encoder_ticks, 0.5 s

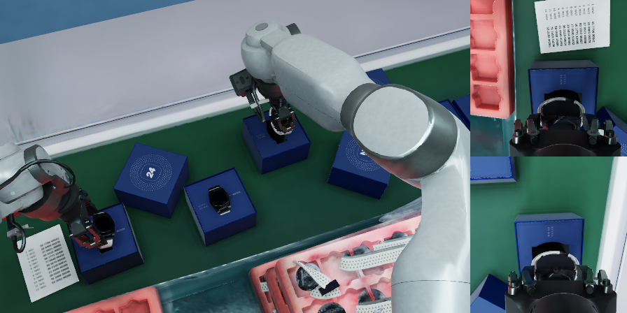R joints 37 65 -109 46 32 -14 -60, 688 -354 113, 14 -21 -97, 99 5 14, 65. L joints -47 -71 113 -77 109 -20 -40, 549 81 116, 2 -22 -97, 100 7 0, 65. Camera 99 -49 1036, 49 -16 -86, -32 -95 0
2467,2790,803,2569,2417,1891,1370,65,1511,1244,3337,1174,3292,1815,1597,65

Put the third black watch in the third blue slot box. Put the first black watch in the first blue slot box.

2459,2793,805,2569,2418,1886,1377,51,1528,1240,3338,1197,3295,1831,1593,51
